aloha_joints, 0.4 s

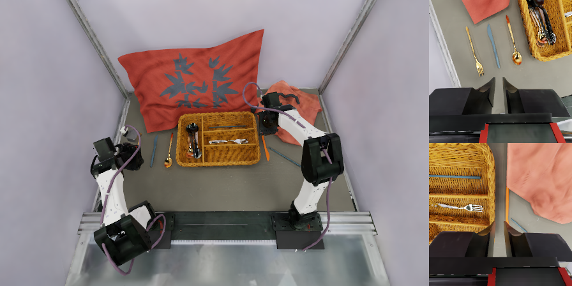R joints 15 103 78 -39 1 11, 390 -198 95, 42 10 -90, 7 -99 -8, 20. L joints 27 54 41 -41 28 33, 235 355 137, 68 -18 -71, -25 -97 1, 18. Camera -165 -2 963, 50 4 -86, 0 -100 -4
[0.469, 0.949, 0.721, -0.714, 0.493, 0.569, 0.21, 0.262, 1.804, 1.362, -0.674, 0.020, 0.197, 0.22]

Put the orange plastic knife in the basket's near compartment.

[0.469, 0.949, 0.721, -0.714, 0.493, 0.569, 0.21, 0.206, 1.780, 1.334, -0.676, -0.013, 0.121, 0.23]
